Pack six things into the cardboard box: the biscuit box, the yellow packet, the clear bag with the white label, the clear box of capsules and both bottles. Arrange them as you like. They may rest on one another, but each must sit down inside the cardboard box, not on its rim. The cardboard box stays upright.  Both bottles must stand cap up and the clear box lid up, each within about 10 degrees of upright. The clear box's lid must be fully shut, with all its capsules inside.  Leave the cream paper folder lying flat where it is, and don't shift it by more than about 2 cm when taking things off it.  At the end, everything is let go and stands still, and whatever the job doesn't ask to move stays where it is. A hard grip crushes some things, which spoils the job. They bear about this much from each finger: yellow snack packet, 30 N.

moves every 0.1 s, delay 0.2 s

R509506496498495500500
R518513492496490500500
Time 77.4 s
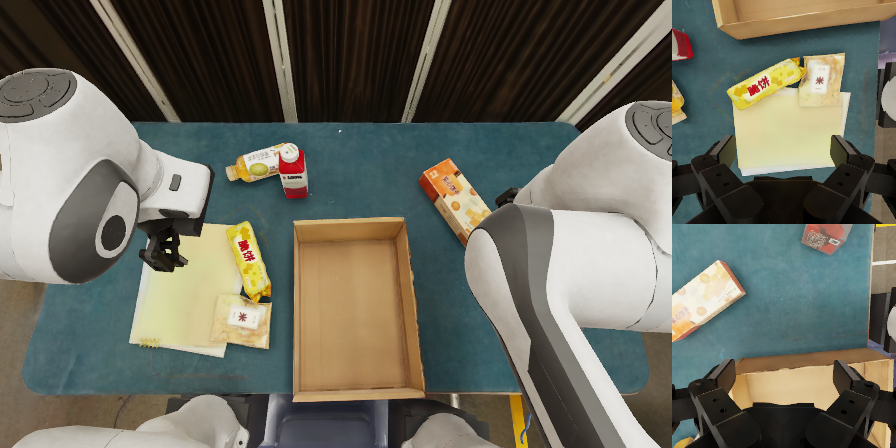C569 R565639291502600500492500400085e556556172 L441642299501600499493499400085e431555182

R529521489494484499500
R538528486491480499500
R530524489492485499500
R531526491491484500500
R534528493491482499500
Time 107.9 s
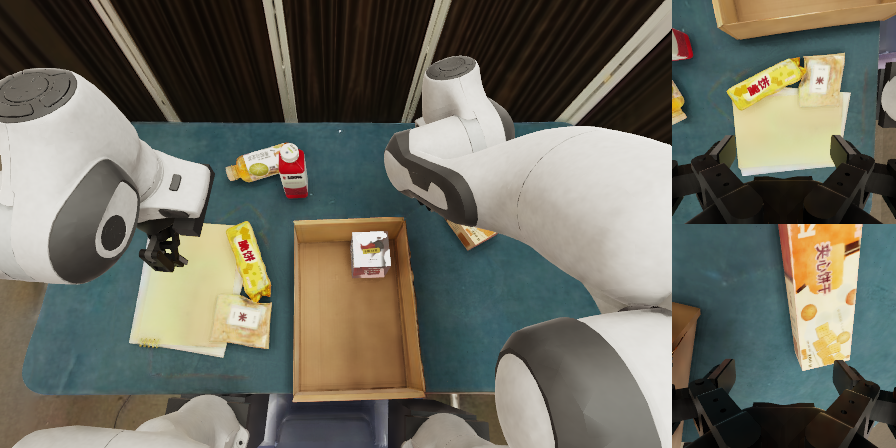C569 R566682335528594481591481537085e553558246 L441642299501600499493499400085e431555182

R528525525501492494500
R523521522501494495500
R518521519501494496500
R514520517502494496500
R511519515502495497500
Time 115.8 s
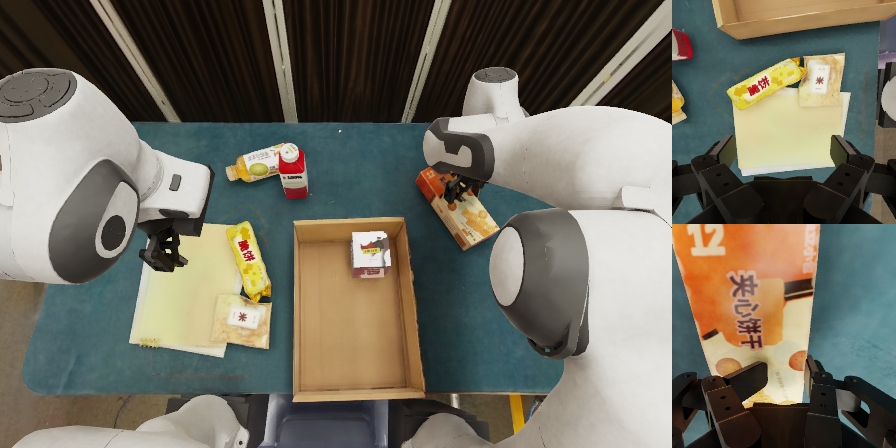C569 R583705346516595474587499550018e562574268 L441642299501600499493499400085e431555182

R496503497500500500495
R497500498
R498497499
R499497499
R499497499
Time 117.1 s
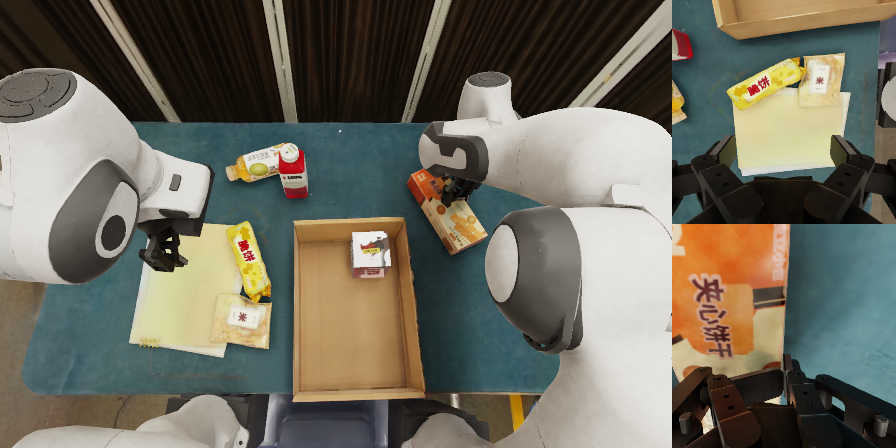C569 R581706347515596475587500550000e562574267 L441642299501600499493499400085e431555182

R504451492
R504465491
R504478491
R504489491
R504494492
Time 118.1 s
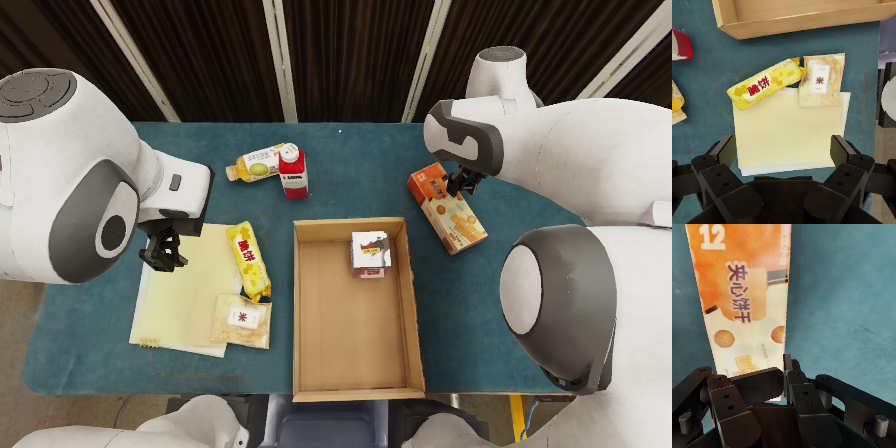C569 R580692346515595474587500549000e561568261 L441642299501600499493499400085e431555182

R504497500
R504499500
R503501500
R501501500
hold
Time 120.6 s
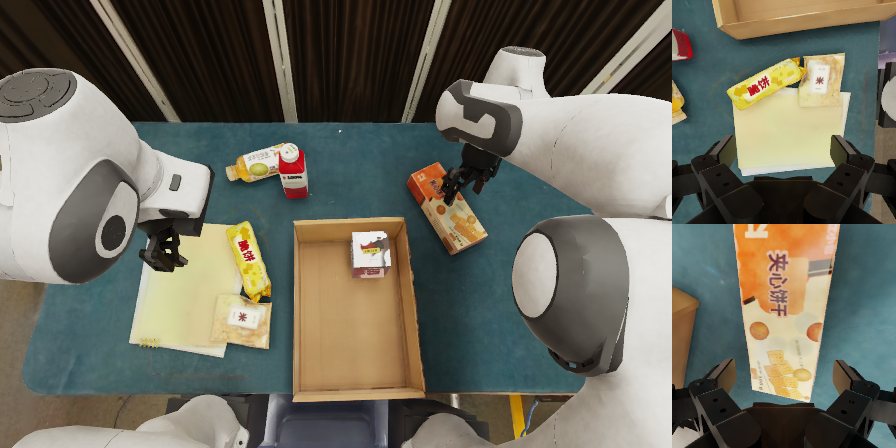C569 R575694341494592461586524545085e566571264 L441642299501600499493499400085e431555182

R496505509500502503500
R496505508500502503500
R496504508500502503500
R498504507
R500504505
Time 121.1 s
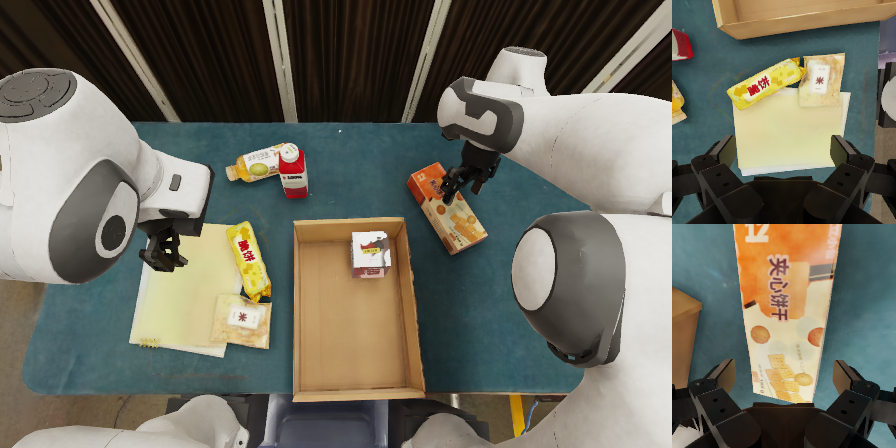C569 R574695342492592461586526544085e566572266 L441642299501600499493499400085e431555182

R501503503
hold
hold
R499498499
R499498499
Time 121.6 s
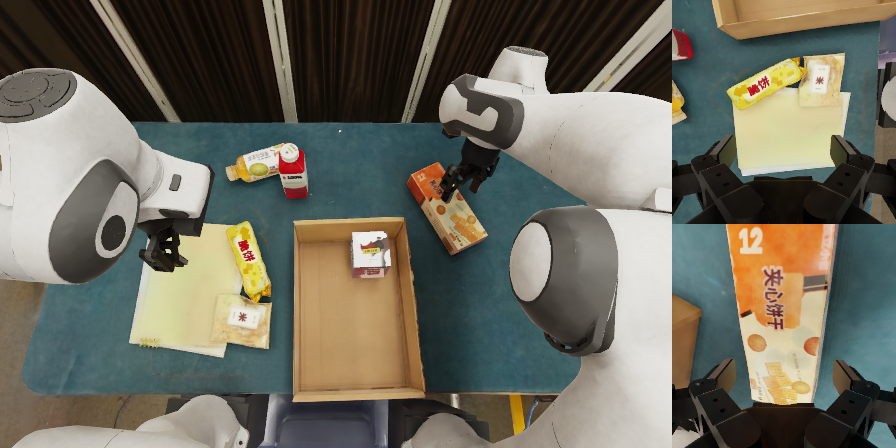C569 R574696343490591461586528543085e567574267 L441642299501600499493499400085e431555182

R499498499
R500498499
R500498499
R500498499
R500498499
R500498499
R500498499
R500498499
R500498499
R500498499
R500498498
R500499498
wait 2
R500501498
R500501498
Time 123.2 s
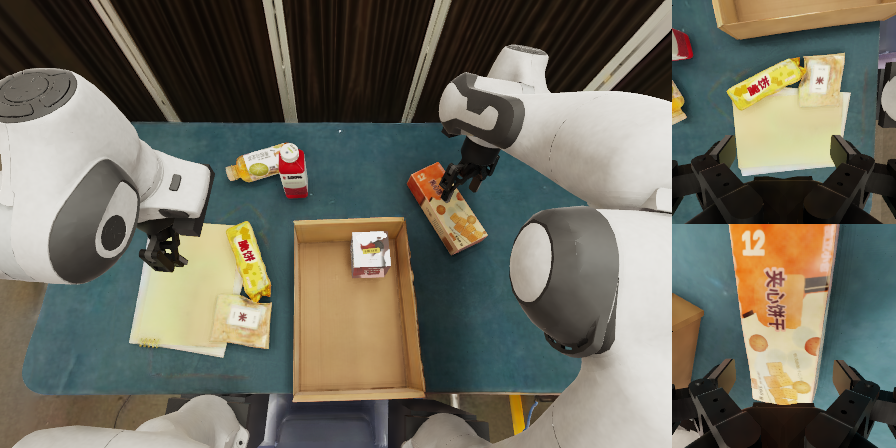C569 R574696343490592461586528543085e567574267 L441642299501600499493499400085e431555182

R500506498
R500512498
R500517499
R500521502
R500525505
R500528507
R500525508
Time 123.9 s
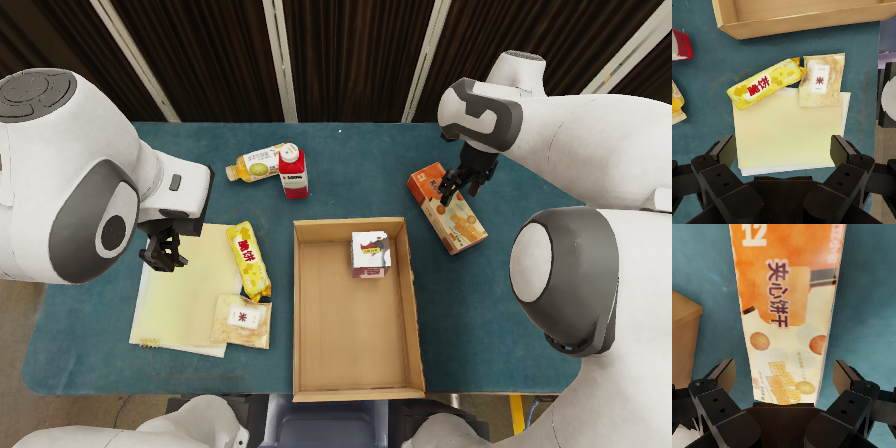C569 R574698341490591460586528543085e567574267 L441642299501600499493499400085e431555182

R500520508
R497515507
R494512506
R491510505
R489510503
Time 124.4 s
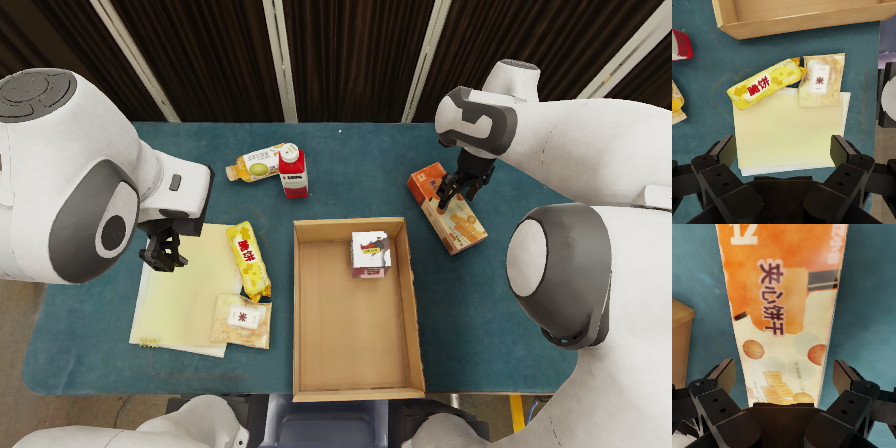C569 R573702341490591459586529543085e567575269 L441642299501600499493499400085e431555182

R490510503503501498500
R491509503503501496500
R492508503504501494500
R493508502505501491500
R495507501506500489500
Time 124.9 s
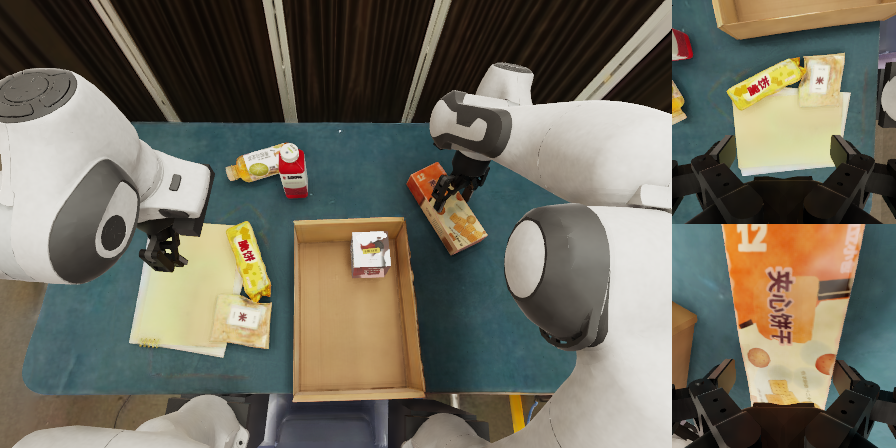C569 R571703341490591461586528543085e566575268 L441642299501600499493499400085e431555182

R498506500506499488500
R500505499506499487500
R501504499506499487500
R501504499506499487500
R501504499506499487500
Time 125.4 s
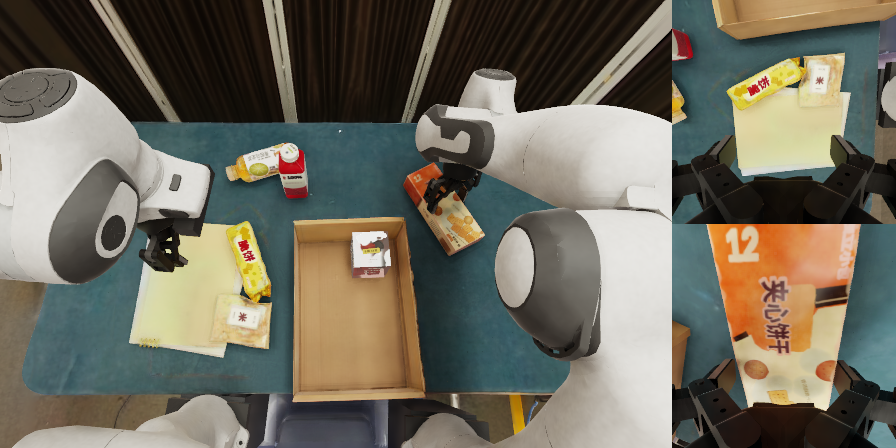C569 R569705341500594466589516543085e563573267 L441642299501600499493499400085e431555182

R501505500506499488500
R501507500506499489500
R502506501504499492500
R502504501503499494500
R503503502502499495500
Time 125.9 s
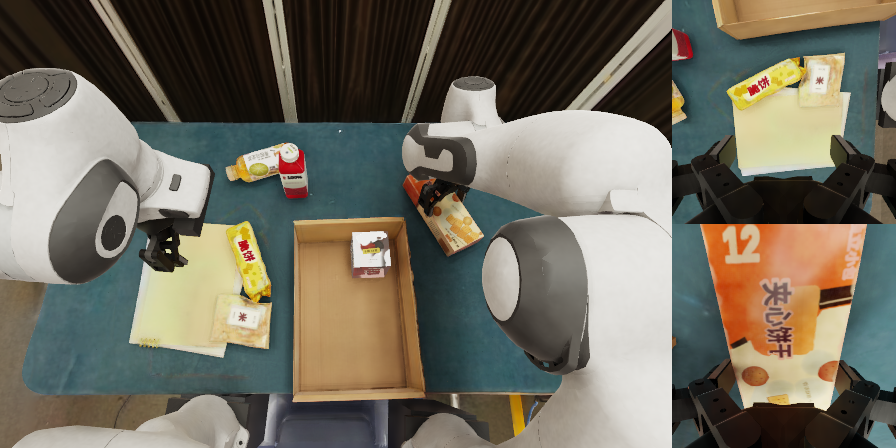C569 R568707340510595471590504544085e559572266 L441642299501600499493499400085e431555182

R503502502502499496500
R503502503502499496500
R503502503502499496500
R503502503502499497460
R503501503502499498460
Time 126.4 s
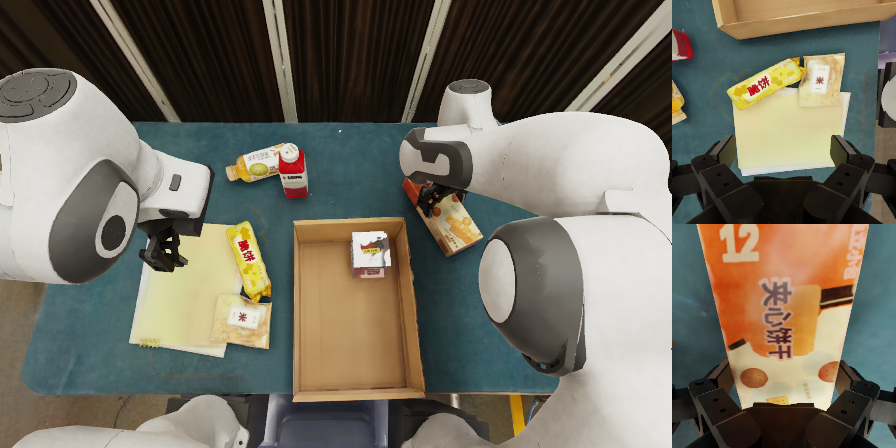C569 R568707340512595471590502544085e559571266 L441642299501600499493499400085e431555182

R503501502502499499460
R503504501501499499460
R502504500500500500460
R502503500500500500460
R501503500
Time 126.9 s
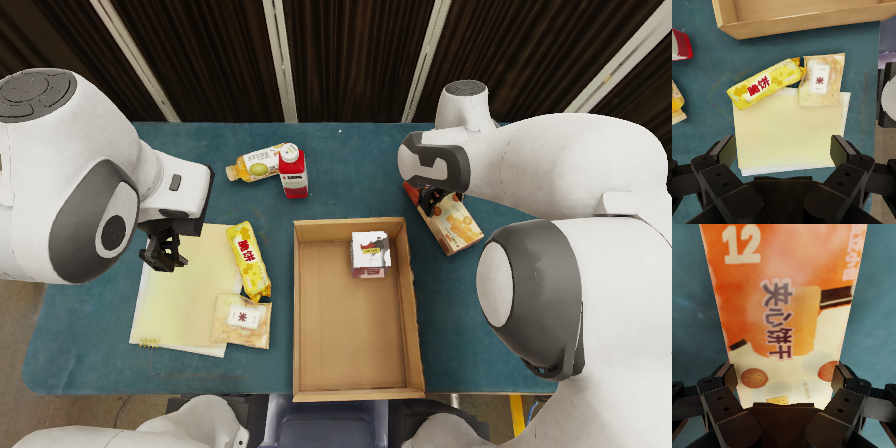C569 R568707340513595473590500545077e558571265 L441642299501600499493499400085e431555182

R501503500
R501503500
R501503500
R501494500
R501485500
R501471500
R501457500
R499450499
R498447498
R497459497
R497472496
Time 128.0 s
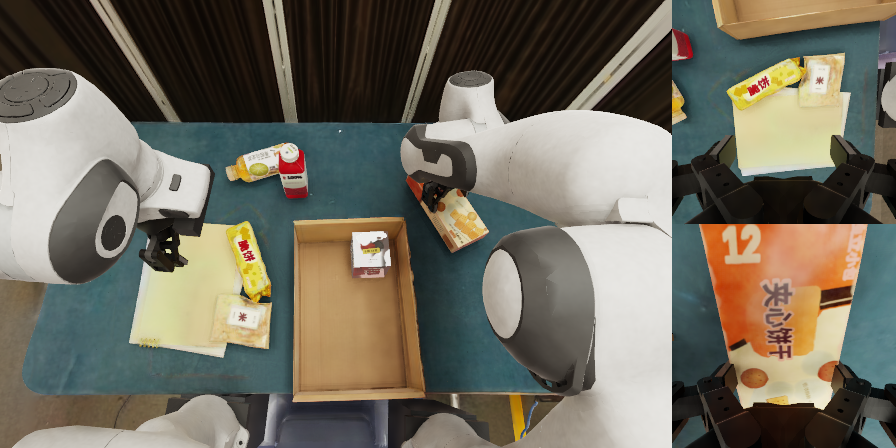C569 R569698341514596474590498544076e558568262 L441642299501600499493499400085e431555182

R496484495
R496490495497499501490
R496493496
R497493499
R498494501
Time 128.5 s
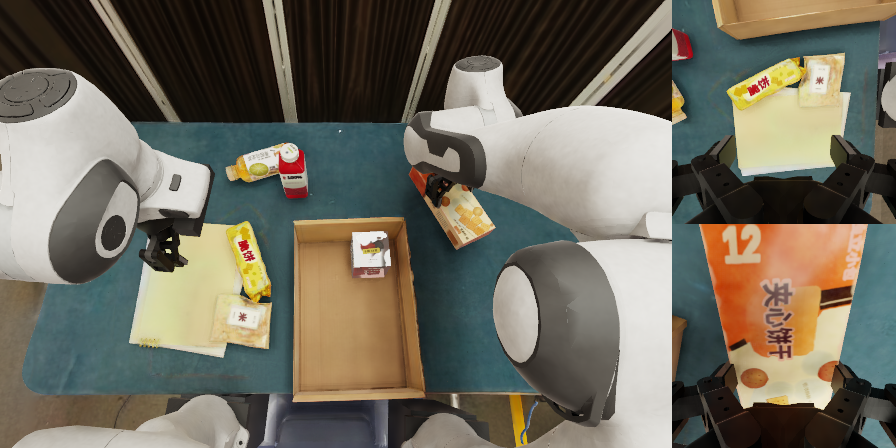C569 R569693340514595473590499544076e558565258 L441642299501600499493499400085e431555182

R500495502
R500498502
R501500502
R501501502
R500502502
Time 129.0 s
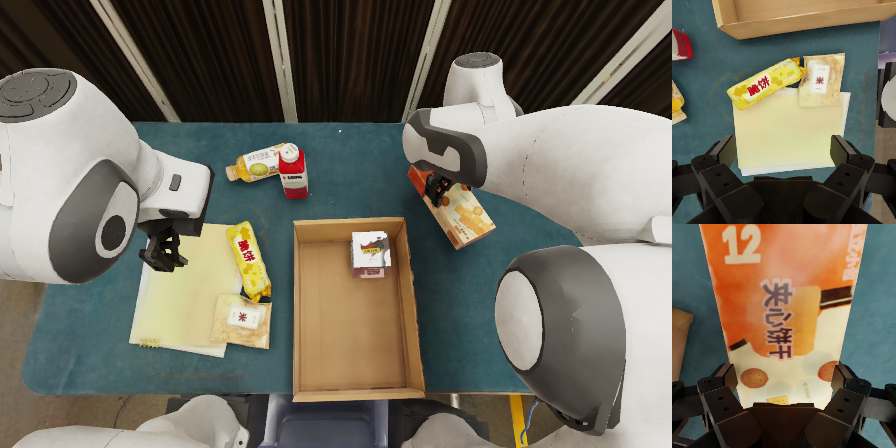C569 R569691340514595473589499545076e558564257 L441642299501600499493499400085e431555182

R500502502
R499502502
R499502501
R499502501
R499502501
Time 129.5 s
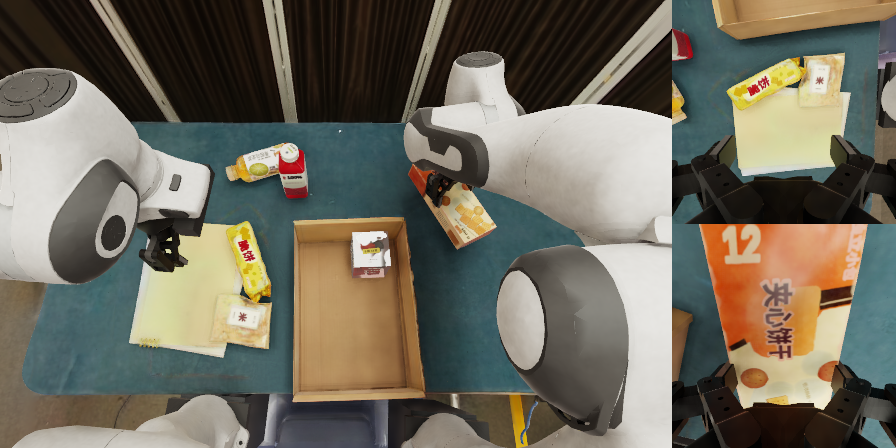C569 R569691340514595473589500545076e558564258 L441642299501600499493499400085e431555182

R499502501
R500502501
R500502501
R500502501
R499502501
R499502501
R499502501
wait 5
